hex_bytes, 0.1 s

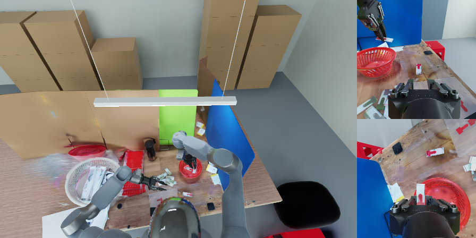R 110 1158 604, 35 93 -14, -89 38 24, 21. L -87 1205 487, 87 47 -11, -12 0 -99, 33. Camera 1296, 0 73 68, 100 0 0

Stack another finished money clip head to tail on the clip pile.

86D7BB7AA7F2794731FFF800800800800800800AC2
